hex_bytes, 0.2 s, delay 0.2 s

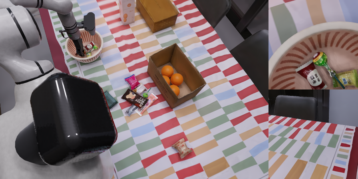R 308 679 -205, 55 57 61, 73 2 -68, 62. L -271 792 545, -1 100 -1, 10 0 -100, 17. Camera 829, 0 92 39, 100 0 0

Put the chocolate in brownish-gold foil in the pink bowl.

8008008008008008000007FC802802800800800FFF
